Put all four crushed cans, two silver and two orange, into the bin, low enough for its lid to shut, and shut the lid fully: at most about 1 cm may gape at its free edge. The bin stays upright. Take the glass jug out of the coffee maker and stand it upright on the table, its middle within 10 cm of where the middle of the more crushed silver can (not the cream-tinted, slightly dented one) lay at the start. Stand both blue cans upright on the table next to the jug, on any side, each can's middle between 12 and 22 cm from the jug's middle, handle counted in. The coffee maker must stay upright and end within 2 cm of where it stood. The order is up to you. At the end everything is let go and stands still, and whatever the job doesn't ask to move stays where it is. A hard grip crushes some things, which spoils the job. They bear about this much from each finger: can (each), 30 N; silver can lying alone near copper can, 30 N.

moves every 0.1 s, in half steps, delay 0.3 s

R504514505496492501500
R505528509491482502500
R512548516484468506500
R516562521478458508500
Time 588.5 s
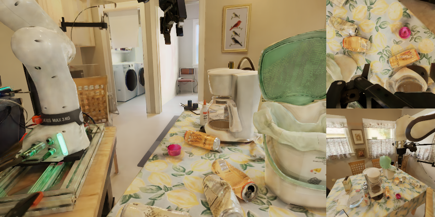C516 R511491418505598481461519590088e394412398

R520572523475452508500
R521576524474450510500
R521576524474450510500
R521574524475448511500
R521572524477448510500
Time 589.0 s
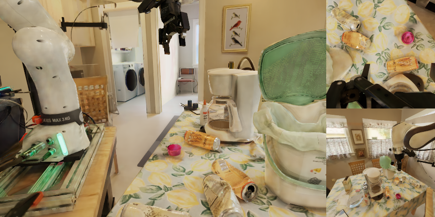C516 R512502422506595470441527576088e400411399

R522570526477448510500
R521570524475448511500
R521570527475448511500
R519572528475448511500
R519572528477448510500
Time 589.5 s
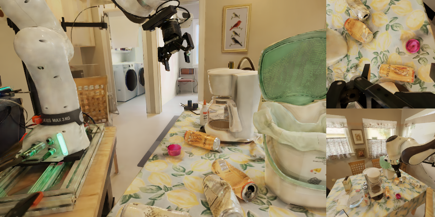C516 R515516426511590458419533549088e410410402

R519572528478448511500
R519572528478448511500
R519570528476448513500
R519570531476448513500
R518572532479448513500
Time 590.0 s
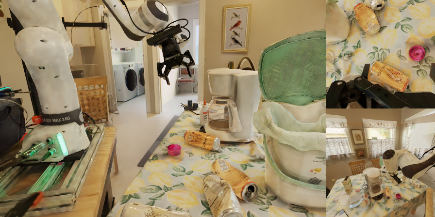C516 R518530431521584450407532515088e421410406

R519572534479448513500
R519572531479448513500
R519572531479448513500
R519572534479448513500
R519572534479450513500
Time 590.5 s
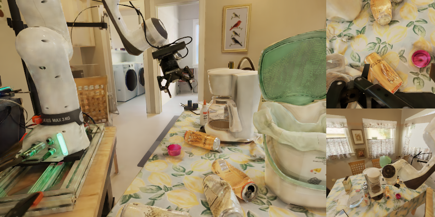C516 R520543436532578446405526480088e434413410

R519574537478450514500
R520570538479452513500
R521552533485464510500
R521546530487468509500
R522536526488470508500
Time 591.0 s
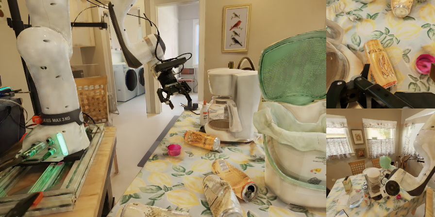C516 R521556440543573448415514449088e445417415

R521532524490472506500
R518530521491476505500
R516522518493482504500
R516518515493486504500
R518516514494486502500
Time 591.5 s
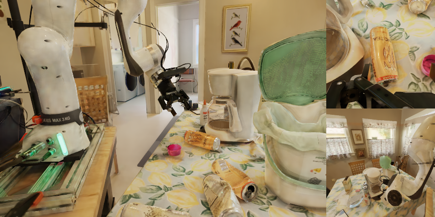C516 R522564444549572451425506434088e452421418

R518514514494486502500
R516516512494486502500
R516516512493486504500
R515512511494488502500
R515508508496492501500
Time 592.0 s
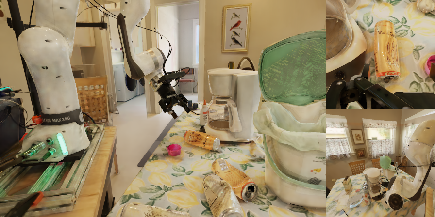C516 R523568446551571452430502428088e455423419

R515502505497494500500
R515500505
R515498505
R514498504
R511498504
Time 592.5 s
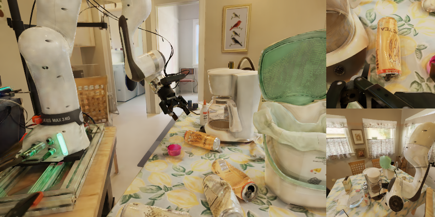C516 R523569446552571453433500426088e457424420

R507500502
hold
hold
hold
hold
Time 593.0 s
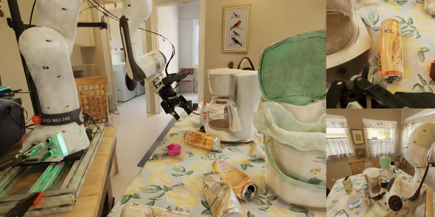C516 R525569447553571453434500425088e457425420

hold
R506524495500502500490
R512548492500504500490
R518576487500506500492
R521588487502510499500
R518586490503510497500
R516574494503508497500
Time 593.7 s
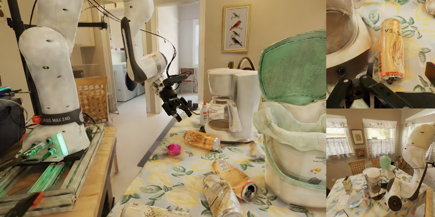C516 R526573445553571453435499424078e461427421

R514560498502506496500
R511546501502506496500
R508534501503506495500
R506524500503506495500
R506518500503506495500
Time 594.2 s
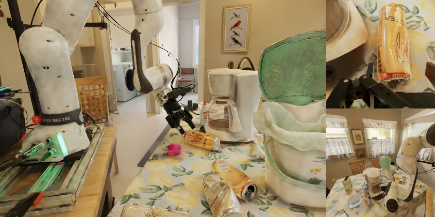C516 R529587443551571452433497426078e470436424

R504516499503504495500
R504518499503504495500
R503518497503504495500
R502518499503504495500
R501512502503504495500
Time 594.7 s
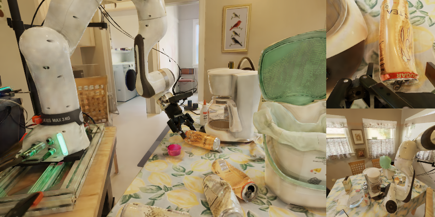C516 R530591443551571451433498426078e473439425

R500506503503506495500
R498502504503506495500
R498500504503504495500
R498498501502504496500
R497498500502504496500
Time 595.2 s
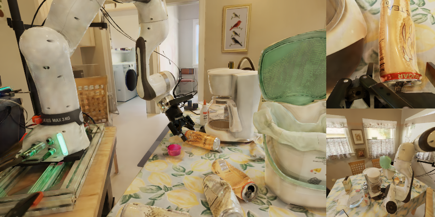C516 R531593442551571452433498426078e474441425

hold
hold
hold
hold
hold
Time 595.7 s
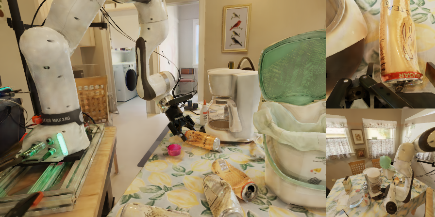C516 R531593442551571451431499427078e474441426

hold
R498500501500500500480
R498500501500500500480
R498500501500500500483
R498500501500500500492
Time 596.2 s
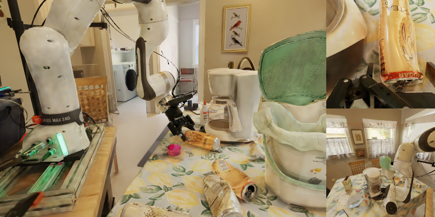C516 R531593442551571451431500427076e474441426

hold
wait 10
R500500497500500500506
R500500497500500500506
R500500497500500500505
hold
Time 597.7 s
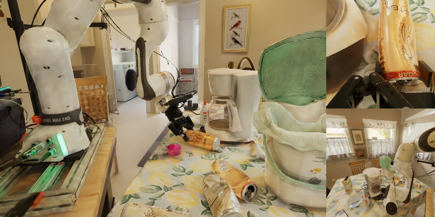C516 R531593443551571451431500427060e474441426

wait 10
R500500500500500500493
R498500501500500500493
R498500501500500500494
hold
hold
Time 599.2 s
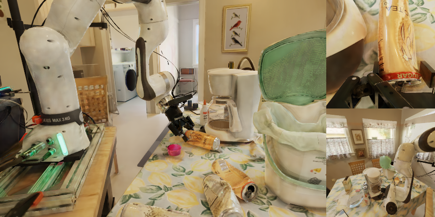C516 R531593442552570451431500427059e474441426

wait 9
R500476500
R500452500
R503420482504508502500
R507392462507514505500
R515376429512522508500
R521374402518528511500
R522378382523532511500
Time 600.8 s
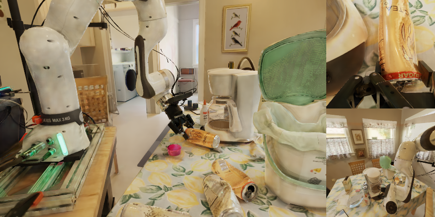C516 R531587442550571450429502430058e471437423

R520382374525536510500
R510414409518524508500
R501444449511512506500
R491472487505502506500
R489488502504498505500
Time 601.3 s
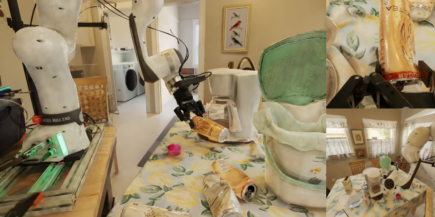C516 R537568422536578450415506448058e461424411

R494494505502496506500
R497492505
R500488503
R503488500
R502492499
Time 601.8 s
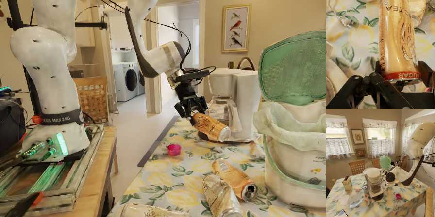C516 R535566420534580451414506450058e456421408

R500496497
hold
hold
hold
hold
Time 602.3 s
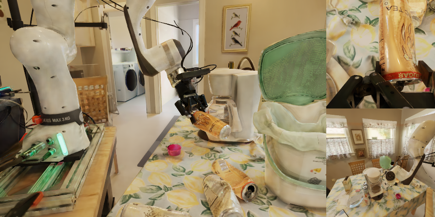C516 R536564421534581451414505448058e455420408

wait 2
R503486482504508499500
R504472459510516499500
R508446427518528500500
R508426403524536497500
R510408384527540498500
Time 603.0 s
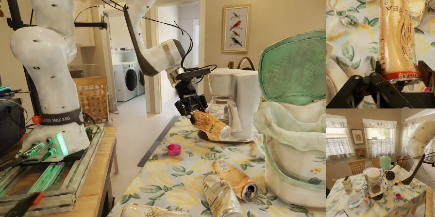C516 R536564419532581452413506452058e453419407

R508402379529540496500
R509400380527540495500
R509404383527540495500
R513408387527540498500
R517410389527540498500
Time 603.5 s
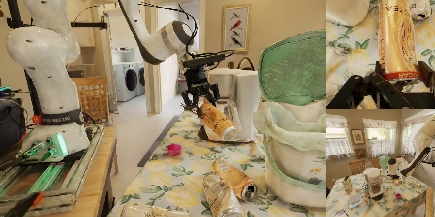C516 R540549399521589460403513478058e442414401

R530412391527538500500
R538412392527538503500
R555414404531536508500
R568418414535534509500
R590424432540526510500
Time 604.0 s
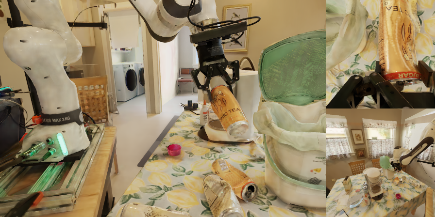C516 R544530378515595475402518507058e432411397

R611436445545522511500
R619460462542514511500
R622480475539508511500
R617494485537504512500
R615510492537502512500
